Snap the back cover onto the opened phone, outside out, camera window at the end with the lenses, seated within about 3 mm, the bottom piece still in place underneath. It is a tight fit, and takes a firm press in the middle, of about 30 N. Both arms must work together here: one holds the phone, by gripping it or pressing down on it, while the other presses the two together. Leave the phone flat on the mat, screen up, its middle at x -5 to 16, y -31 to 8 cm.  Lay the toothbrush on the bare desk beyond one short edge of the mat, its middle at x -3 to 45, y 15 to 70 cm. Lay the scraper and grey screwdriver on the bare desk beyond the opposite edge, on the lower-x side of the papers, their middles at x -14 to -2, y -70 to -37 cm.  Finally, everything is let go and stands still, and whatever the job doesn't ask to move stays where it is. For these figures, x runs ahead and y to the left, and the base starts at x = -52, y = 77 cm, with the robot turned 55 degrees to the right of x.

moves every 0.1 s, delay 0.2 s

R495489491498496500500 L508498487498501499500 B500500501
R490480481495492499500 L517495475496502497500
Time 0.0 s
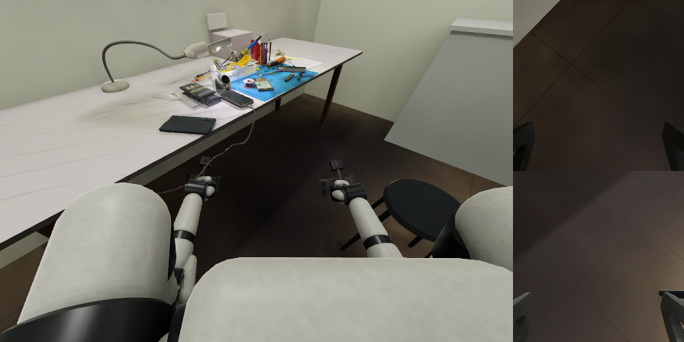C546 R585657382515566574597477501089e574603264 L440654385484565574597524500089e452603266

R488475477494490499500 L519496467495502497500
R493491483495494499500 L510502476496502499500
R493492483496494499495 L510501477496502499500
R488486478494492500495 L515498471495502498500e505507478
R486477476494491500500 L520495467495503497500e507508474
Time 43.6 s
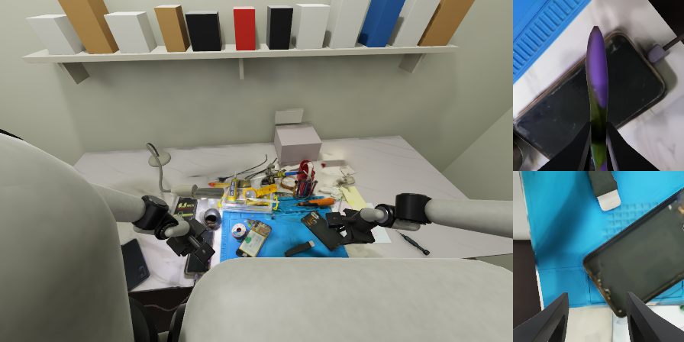C547 R569648311473596499499501600040e616537260 L448651307510599496435503424010e421525274

R474496502500491500500e498511506 L463500494499501502490
R475496502500491500506e497512506 L468500494499502502490
R473498501501490499506 L467500494500503501490
R469500495499489500500 L463501494500502501490
R472497499500490500500 L466500494
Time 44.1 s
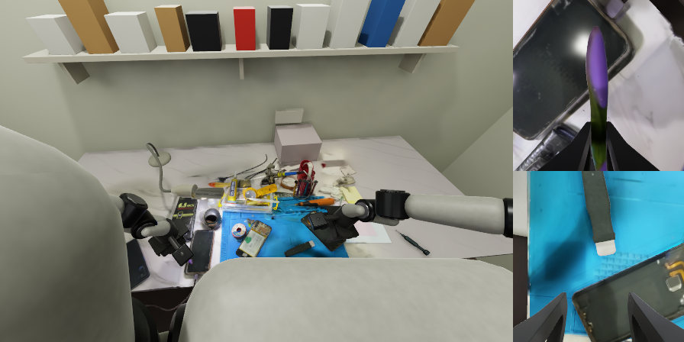C547 R554647312474596495480500598045e614542264 L433652305509599494429502430010e419525272

R488498502501495499500 L481500494499500501490
R492502502501497499500 L488504496
R493505503501497499500 L491508496
R491506501500496499500 L490510496500500501490
R496507501 L495509496
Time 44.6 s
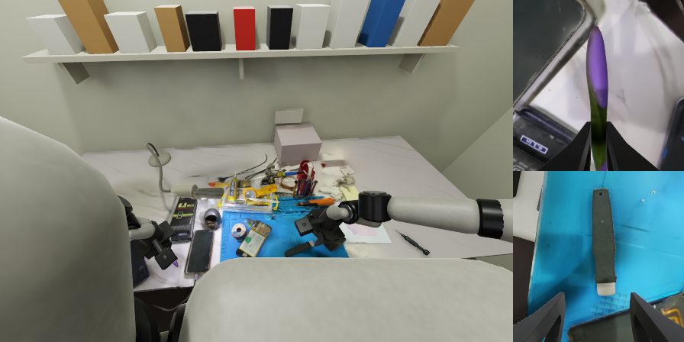C547 R544647311473596492470499595045e612546267 L424654304507600493429501430010e419526272

R497507500500498499500 L497507499
R497506500 L497507500
R497506500500498499500 L496507500500501500490
R496506500 L497507499
R498505499 L498505498
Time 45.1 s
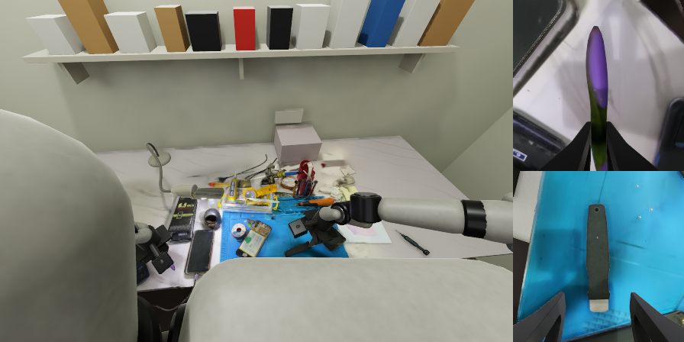C547 R541649311474596492467499594045e610549269 L422658303507600494428501431010e419529273

R501503500 L499502499
R504502502
R504502502
R504502502
R504501502
R502500501
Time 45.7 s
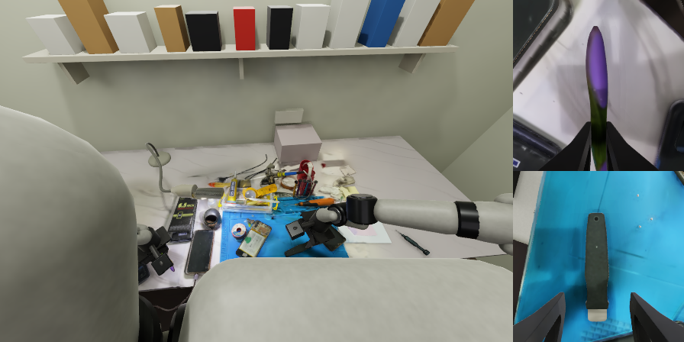C547 R540651311474596491466499594045e610551270 L421659303507600493428501431010e419531273

hold
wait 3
R499512499 L500508500
R497522498500499500500 L499515500
R494524496 L500518499
R493510498 L501510498
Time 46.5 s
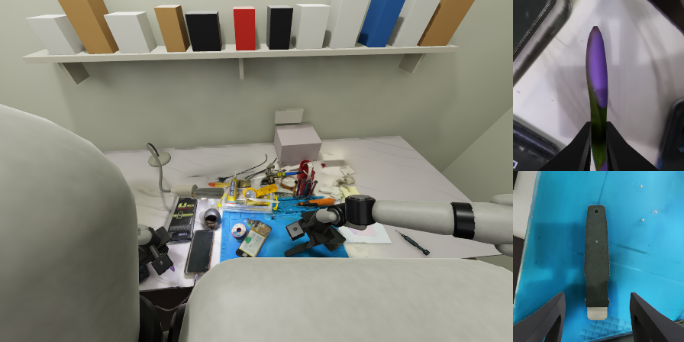C547 R541656310476597490466501594045e609553270 L421662303507600494428501431010e419533274

R494507500 L501505499
R495508502 L500503500
R495510500 L500503500
R494508500 L500502500
R495506501 L500502501
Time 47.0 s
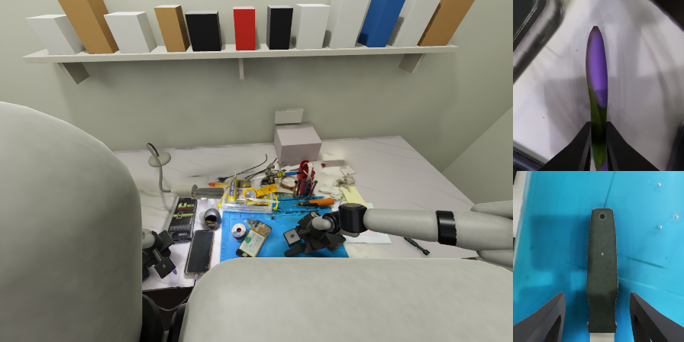C547 R539662309476596490466501594045e607558271 L421666302508599493427501431010e420537276

R496504502 L499502501
R496504501
R496505502
R496505501
R497502501 L500499501500500501514
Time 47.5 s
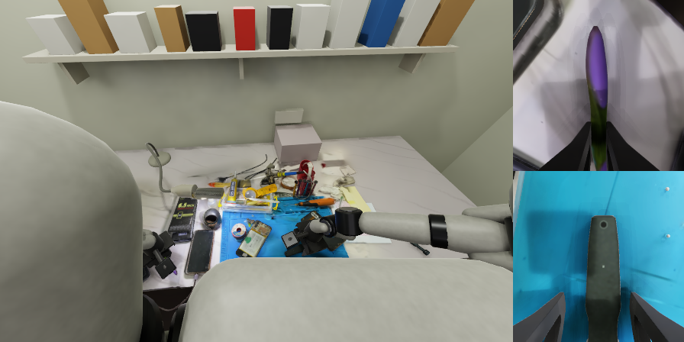C547 R538665309476596490466501594045e605561271 L421667302508599493427501431010e420537276

R498500502 L499499501500500501514
R498499503 L500499500500500500512
R498498502
R498498502
R498498502
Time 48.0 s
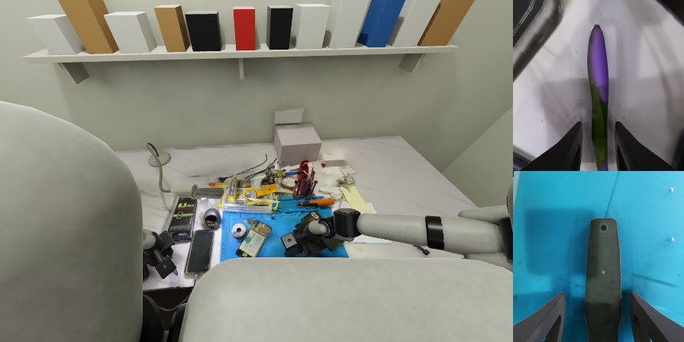C547 R538667309476596490466501594045e605562272 L421667303508599493428501431023e420538276

R498498501
R499499500
R499499500
hold
hold
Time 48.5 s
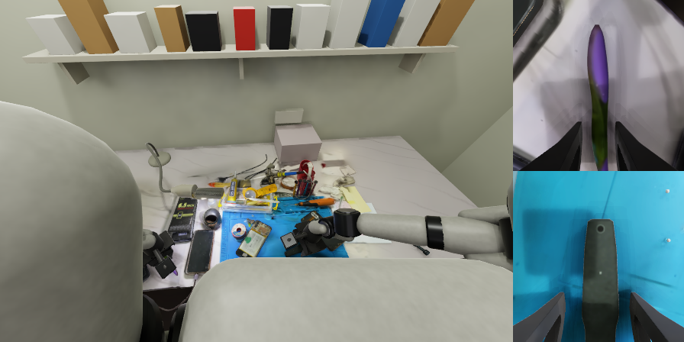C547 R538666309475596491466500594045e605562272 L421667303508599493428501431023e420538276

R500499500500500500492
R500499500500500500492
R500499500500500500485
R500499500500500500485
R501499501500500500485
R500499500500500500485
R500499500500500500492
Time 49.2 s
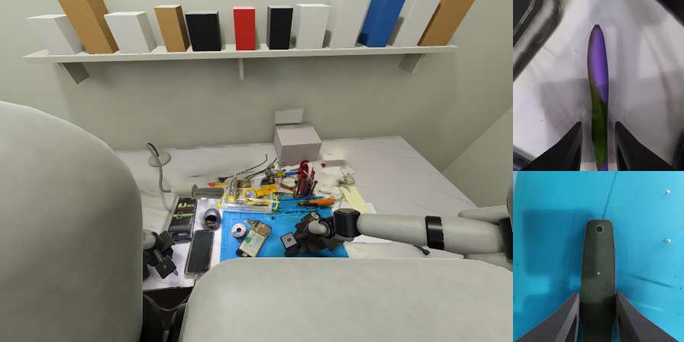C547 R538666309475596491466500594025e605562272 L421667303508599493428501431023e420537276

R501499500500500500492
R501482500500500500492 L500482500
R500464500 L500464500
R517460501500502499490 L508459505502506501506
R537467502500504498490 L514464506504510502506
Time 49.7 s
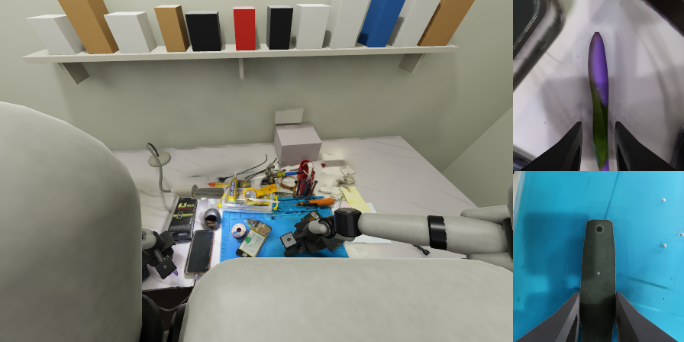C547 R536660308473596490465500594025e607558270 L424662302508599492426501433023e420534275

R547484499499505498490 L523480503504513500510
R545495498499504499490 L520491504503512500508
R539499498499504500490 L518497503503511501500
R525500499500503499490 L513498504502507501500
R528500499500503499490 L520499504502508499507
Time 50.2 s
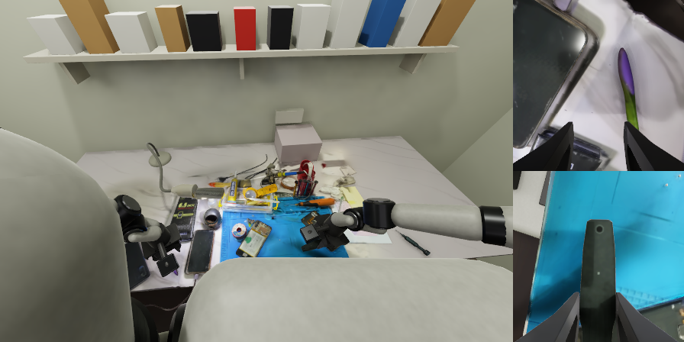C547 R553652308473596491470500595025e614545264 L431653303505600496415502448035e420524272

R531499498500503500490 L520499504503511500507e499501500
R542500498499505499490 L526499503502513500500e499502501
R529501498499504499490 L516499503502506500500
R525501497499504500490 L511501499501506501508
R528500496499504501490 L517501499501510501508
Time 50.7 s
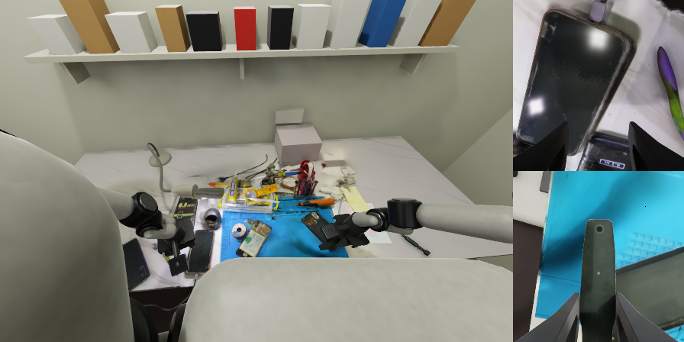C547 R569652308475597494475500597025e616539260 L442652306505600499407504463042e421525274

R540500497500505499490 L526500502502513500500
R529501498500503498490 L519500503502508499500
R525501497499503500490 L516499504502507500507
R529500497499503501490 L519499504503510500507
R541500497499505499490 L528499504503513500500
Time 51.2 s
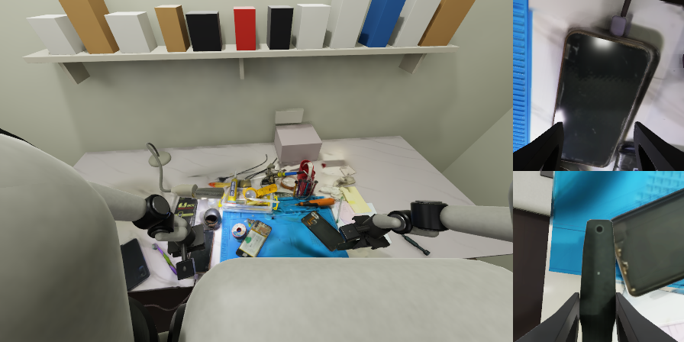C547 R580652307473596495478499598025e617536257 L449653305504600500403503476052e422526276

R528500497499504499490 L518499503502508500500e500504502
R523501496500503500490 L517498503502508500508e500504502
R528501497500504501490 L519499502502510500508
R537502497499505500490 L521501497501512501500
R529515496499504499490 L532500502502515500507
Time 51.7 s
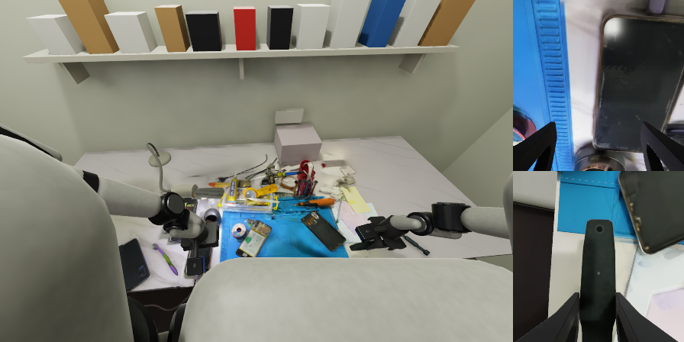C547 R594653307472596496483499599025e618535256 L458653308503600505400504493062e424527279

R513527495 L538500503503518499507
R499522494 L540500502503520500511
R494509496 L539500502503519500508
L525498502502512500500
R501498503 L521498501502510500507
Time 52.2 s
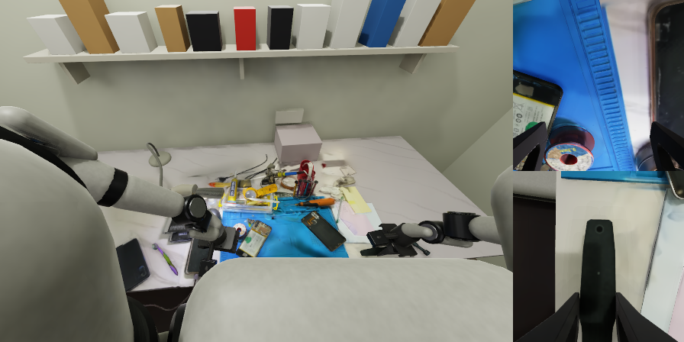C547 R602660304473596495488501599025e618539256 L475654309505600508403503523075e429530285

R501498502 L520499503502512501507e506506507
R501498502 L525499502502512500500e508507508
R501499502 L517499501501506499500
L513500497500506500508
L512501498501507500508
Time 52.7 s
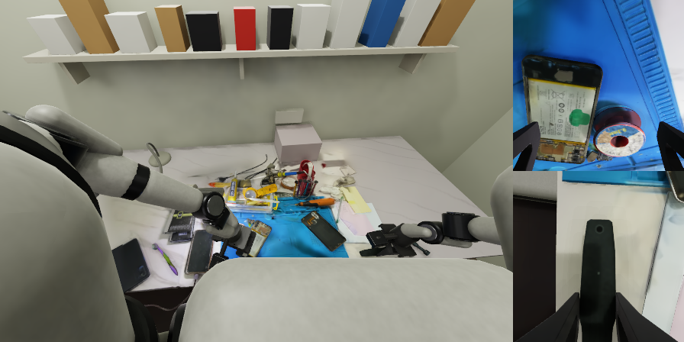C547 R603660304473596496488501599025e618539256 L484653311506599511407501538082e433532289

L513501499501507500500
L510500499500505500500
L509500498500505500500
L509500500501505500500
L509500500501504500500
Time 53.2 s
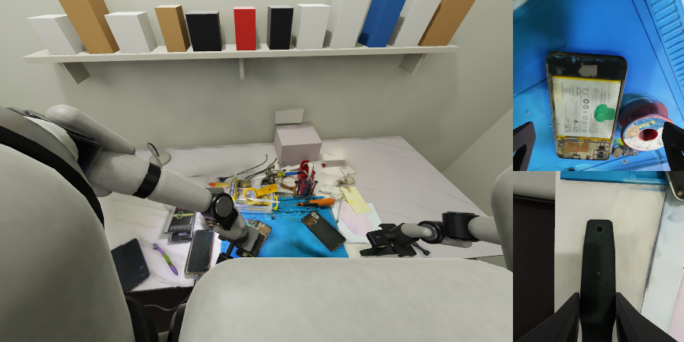C547 R603660304473596496488501599025e618540257 L489653310507599512411501546089e436533291

L508500500500504501500
L505500499500503501500
hold
hold
hold
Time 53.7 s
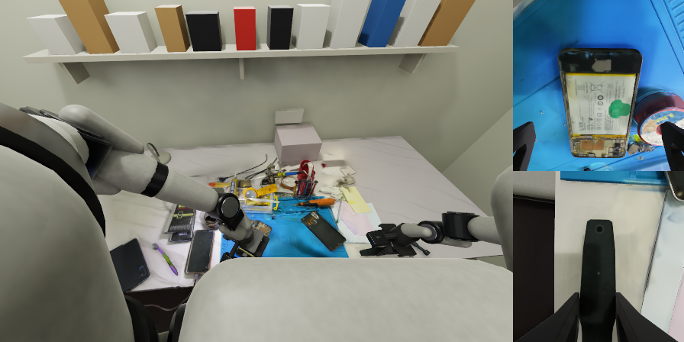C547 R603660304473596496488501599025e618540257 L492653310507599512414500551089e438534293

R500508499 L499511499
R501515498 L499520497
R500516498 L500521495
R497514493 L502516495
R497509495 L502513498
R498505498 L502511498
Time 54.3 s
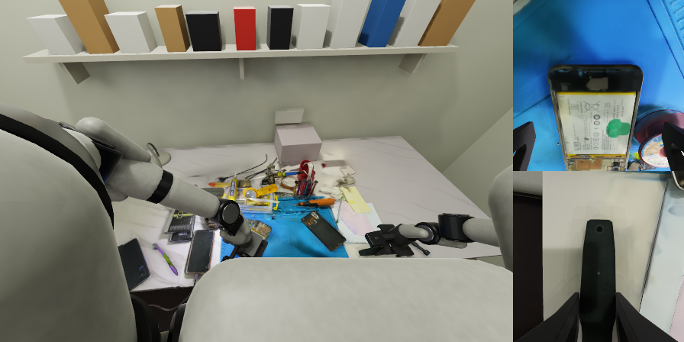C547 R603665305473596496487500599025e617543258 L491660309506599512414499551089e439539293

R499504498 L502509498
R499504497 L502508498
R499503496 L502505499
R499502497 L502505499
R499502497 L502506500
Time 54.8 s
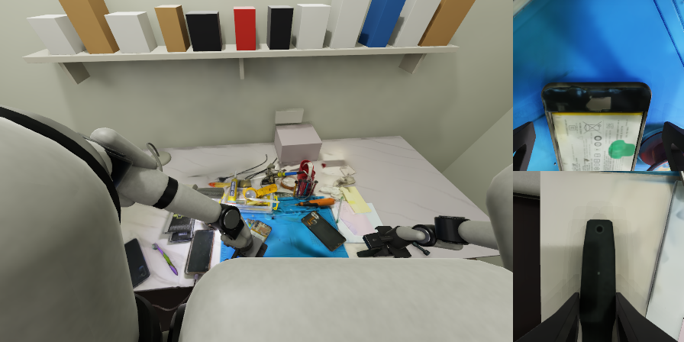C547 R603666305473596497487500599025e617545258 L491665309506599512414499551089e440543294

R500502497 L502507499
R500501497500501500514 L502504499
R500501497500501500514 L503501499
R500500498499501500511
hold
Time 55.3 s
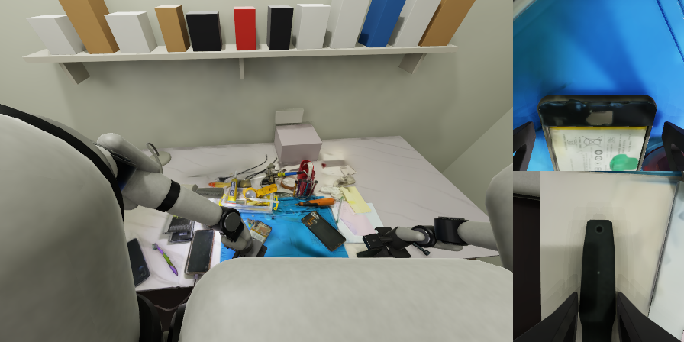C547 R603667305473596497488500599035e617545258 L491667308506599512414499551089e440544294

hold
hold
hold
hold
hold
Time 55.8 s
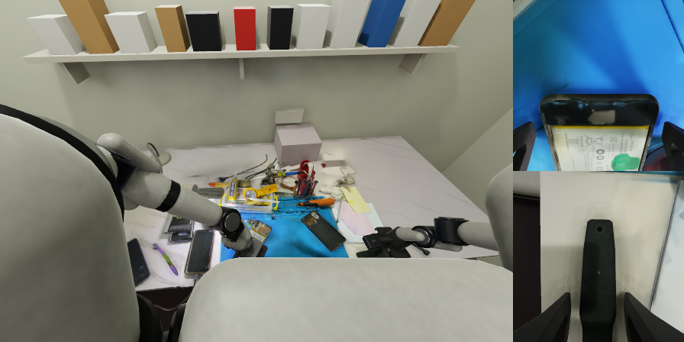C547 R603667305473596497488500599037e617545258 L491667308506599512414499551089e440544294

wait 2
R500489500 L500499500500500499492
R500481500 L500499500500500499492
R501483500 L498500500500500500485
R504483505 L498500500500500501485
R502484504 L499499500500500500485
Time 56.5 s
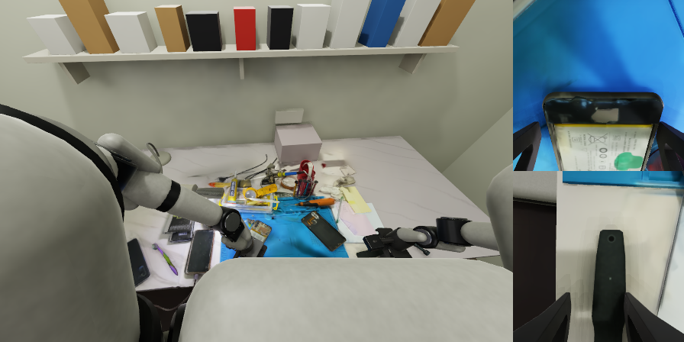C547 R602663303473596495488501599037e618542257 L492667309507599512414500551075e440545294

R500486502 L499499500500500500485
R501488502 L499499500500500500492
R501489502 L499499500500500500492
R501489503 L499499500500500500492
R501489503
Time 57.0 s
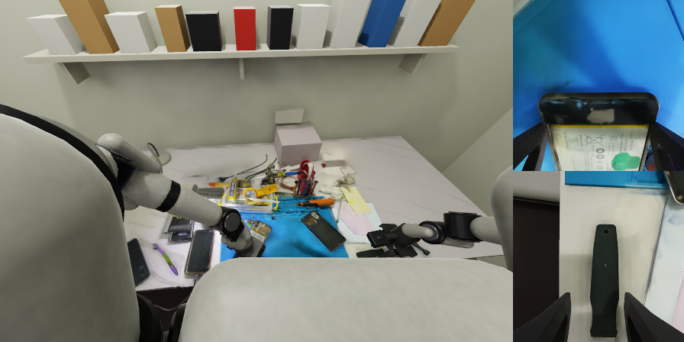C547 R602658304473596496488501599037e618538256 L492667309507599512414500551072e440545294

R501489502
R501492502
R501495502
R500497502
R500497502
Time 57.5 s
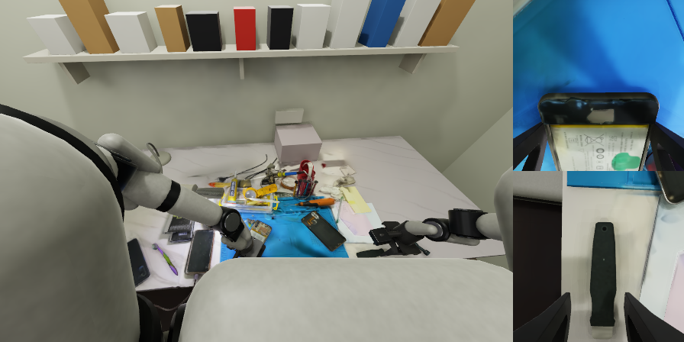C547 R603656304473596496488501599037e618535255 L492667309507599512414500551072e440545294

R500497502
R499497501
R500498501
hold
hold
hold
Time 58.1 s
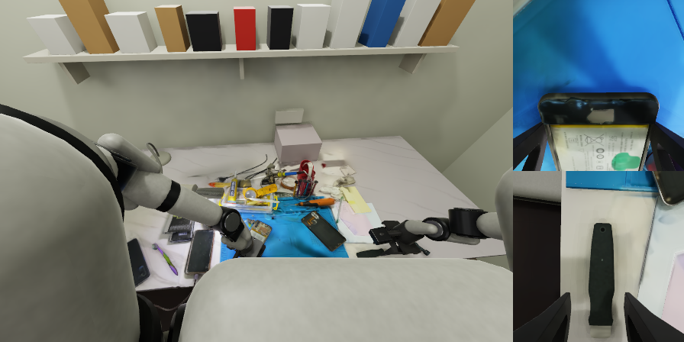C547 R602655304473596496488501599037e618535255 L492667309507599512414500552072e440544294

R493497501496504504500 L505490500499498496490
R486495501491509509500 L509481501499496492490
R485494504489510510507 L512480502499493487490
R483495504489510511507 L513482507499490485490
R481496503489510511507 L513485505498490484490
R482496503489510511500 L514486502498490484490
R482496503489510511506 L515486502498490484490
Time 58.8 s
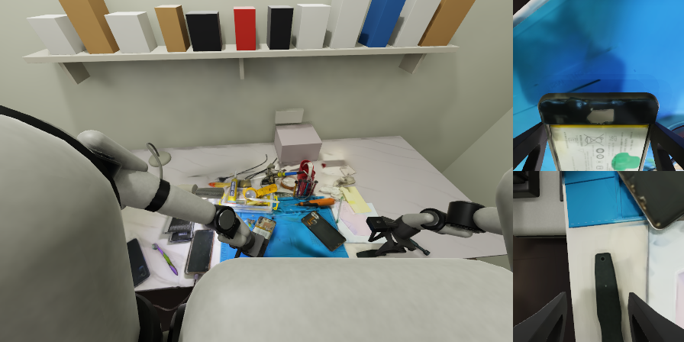C547 R595651305455588485504519598044e618538257 L499659310528595511412521543072e435542291

R483498501489511510500 L515487500497491483490
R482499499488511510505 L515486502497491483490
R482498500488510511500 L515486502497490484490
R483497501488510511506 L516486502498490484490
R483498501488511510505 L516486501498490483490
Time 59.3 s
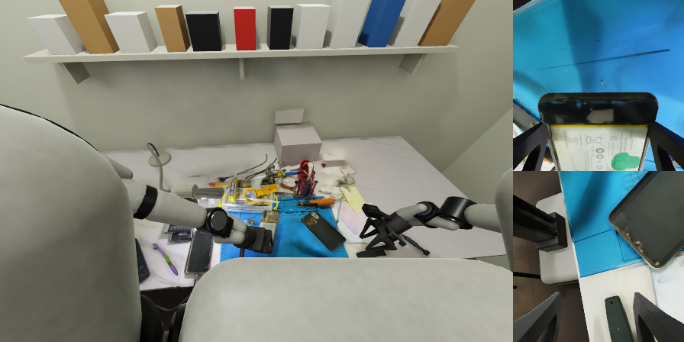C547 R587648307435573480516540590051e617542259 L507653310553584513417548529072e431544287

R482498500488511510506 L515486501497491483490
R481498500488510511500 L515486502497491484490
R483497501488510511505 L516485503497490484490
R483497501488511511500 L516485502497490483490
R482497501488511511506 L515486501497491483490
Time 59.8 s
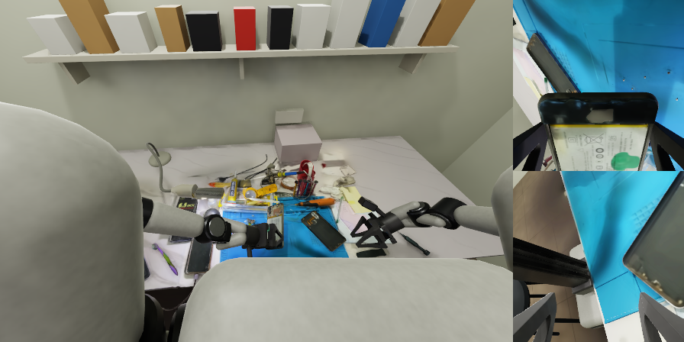C547 R578645309419555480522561576059e616547261 L516646311573566519431571515072e428550284

R482498500488511510505 L515486502498491483490e494521487
R482498501488511510506 L516486503498491483490e494524485
R483497501488510511500 L515487500497491484490
R483497501489510511505 L514488497496491484490
R483498501489511511500 L515485501497491483490
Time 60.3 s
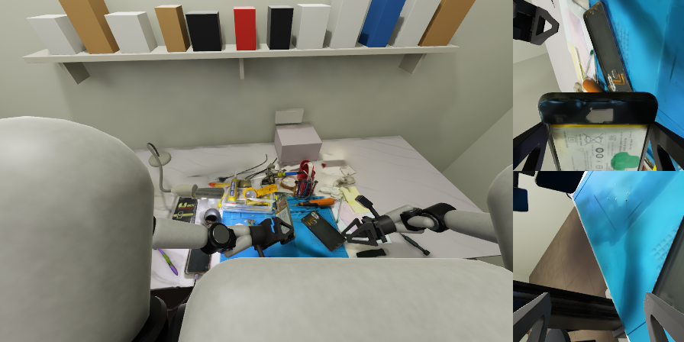C547 R570642310407534488522579557067e615552262 L525639312586543529454589504071e427560279

R483498500488511511506 L517484504498491483490e500530481
R483497500487511511505 L519484503498491483490e498540468
R483497501488510511506 L513491495497496489490
R483497501488510511500 L500506489496499498490
R483497501488511510505 L497504495e496506488
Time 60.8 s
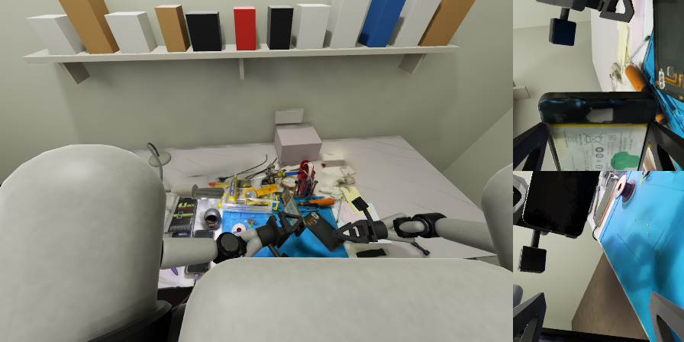C547 R562639312401514502513592536074e614556262 L533631315589519541481598495071e426572271

R483498501488511510500 L497500503e496507487
R482498500488510510506
R480498499487510511505 L500502492
R479498499487510511506 L498499501
R478498500488510511500 L498498504e498509486
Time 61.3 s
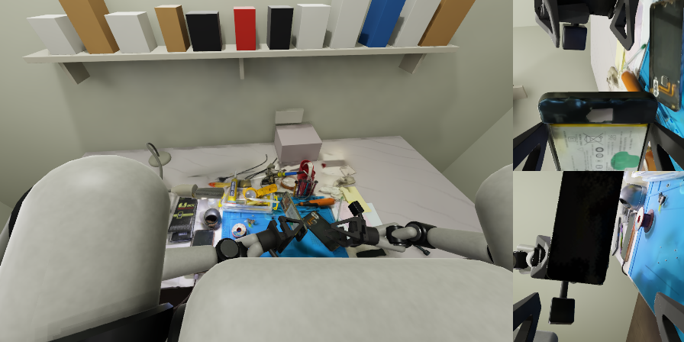C547 R555636315402496522500599515082e613560261 L533633312589521540480598494071e426576266

R475497501488510511505 L500498502e498511484
R473496502488510511500 L501501496
R474497503492506507500 L500503493
R478499503496502503500 L498500503
R482498504498501501500e498508497 L498499506e499508487
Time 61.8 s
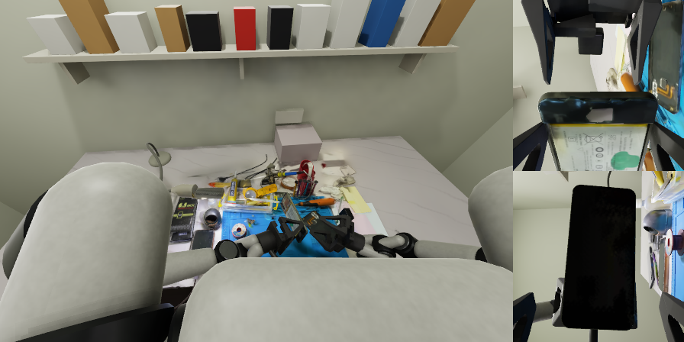C547 R544634317409485540483598498087e612564259 L533633311589521540480598493071e425578263

R485498503498500501500e498508496 L500498501e500510486
R488500501 L501500496
R490502500498501501500 L501502495
R490500501 L499499503
R489500500 L498499504e501508488
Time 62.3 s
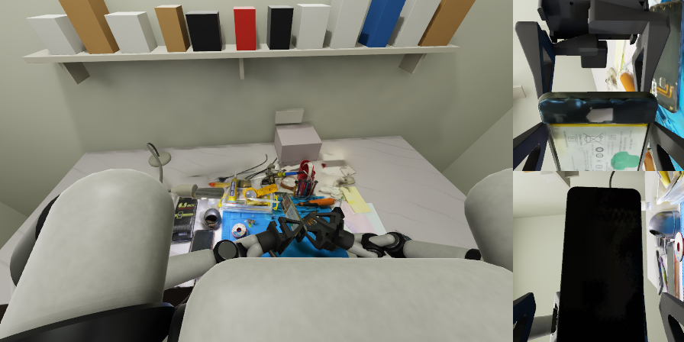C547 R539633320410484541481598496087e611567258 L533633312589521540480598493071e425580260

R490500501499500501500 L499498502e501509487
R491499501 L501499497
R493500500 L502501495
R496501499 L499499502
R497501499 L499498503
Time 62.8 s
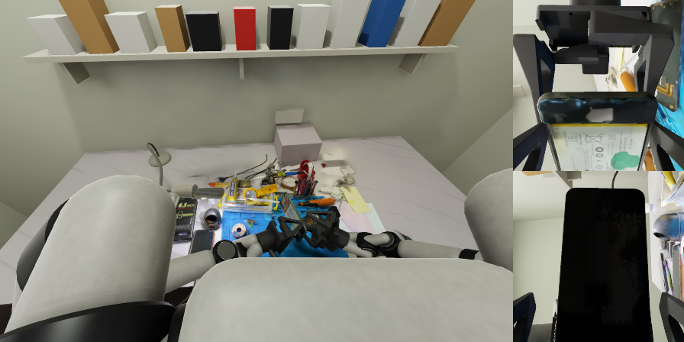C547 R536632321411483542480598495087e610568259 L533633312589521540480598493071e425581258

R497501499 L500498502
R497501499
R497501499
R498501499
hold
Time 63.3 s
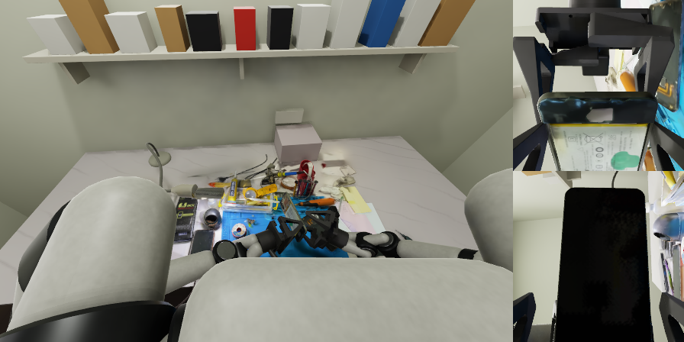C547 R536633321411483542480598495087e610568259 L532633313589521540480598494071e425582257

hold
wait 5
R496499502
R493499504
R492498505
R494497506
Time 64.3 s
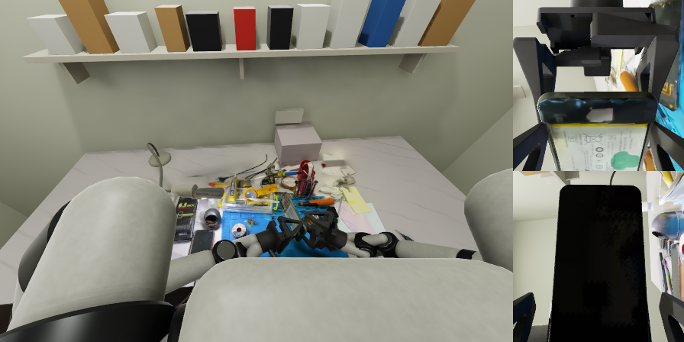C547 R534633321410484541480598495087e609569259 L532633313589521540479598494071e425582257

R495498506
R495498506
R495497506
R498498504
R501498503
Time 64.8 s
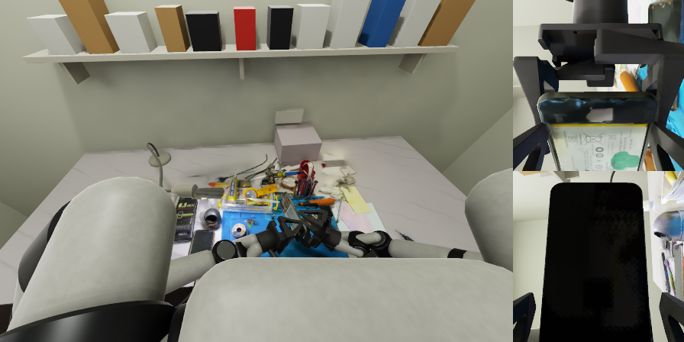C547 R530633322410483541479598494087e608571259 L532633313589521540480598494071e425582257

R501498503
R501498503
R501498503
R502498503
R502498502
R501498502
R501499501
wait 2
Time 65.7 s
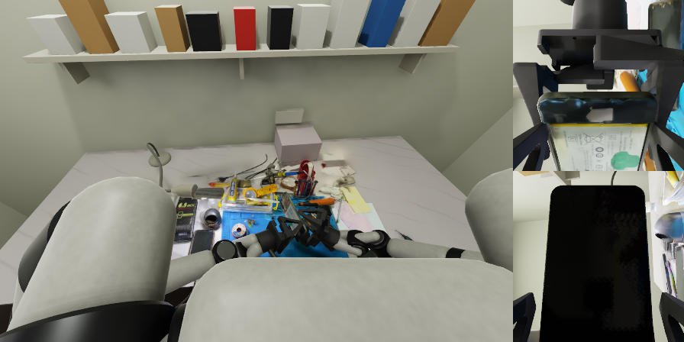C547 R530633323411483541479598494087e608571260 L532633313589521540479598494071e425582257

hold
R502499501
R503499501
R502499501
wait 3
R500500499499499500491
R500500499499499500491
R500499500500500500482
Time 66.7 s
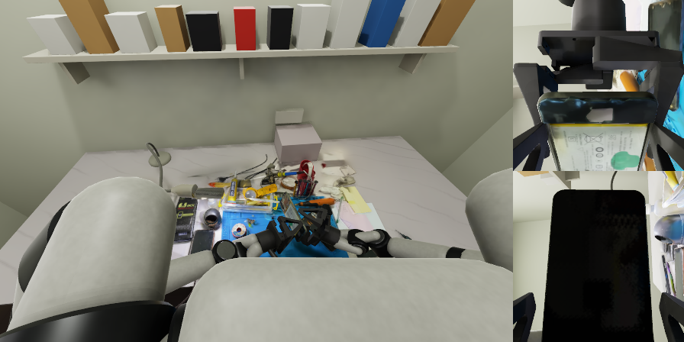C547 R530633323410483541479598494084e608571260 L532633313589521540479598494071e425582257

R500499500500500500482
R499499500500500500487
R499499500500500500491
R500499500500500500491
R500499500500500500491
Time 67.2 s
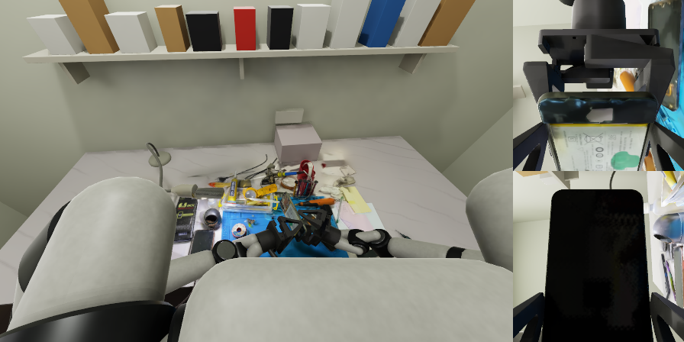C547 R531633323410484541479598494073e608571260 L532633313589521540479598494071e425582257

hold
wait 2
L500499500500500500515
L500499500500500500515
L500499500500500500511
hold
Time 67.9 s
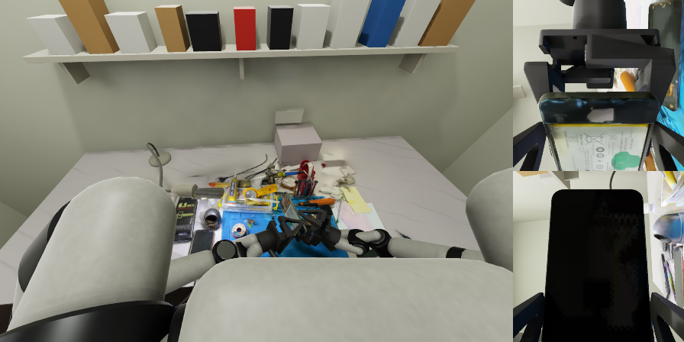C547 R531633323410484541479598494073e608571260 L532632313589521540480598495084e425581257

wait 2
R511502495502499497490 L491499497497499501500
R521505491503499494490 L483497493495498502500
R523508490506498488490 L484500494489496505500
R516506492509497485490 L489503498484494508500
R510504495510496483490 L496500499483494508493e492490495
